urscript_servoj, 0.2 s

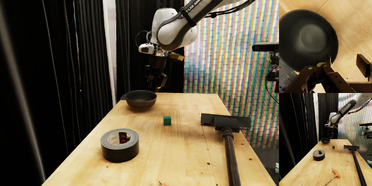R joints -11 9 -14 -119 -1 141 -74, 571 -274 131, 19 -16 -97, -74 63 -25, 46. Camera 425 510 364, 25 -92 -30, -97 -25 -4
servoj([-0.1972, 0.1638, -0.2418, -2.0717, -0.0170, 2.4625, -1.2848])
rq_move(110)

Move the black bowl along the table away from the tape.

servoj([-0.1901, 0.1205, -0.2444, -2.0693, -0.0403, 2.4150, -1.2647])
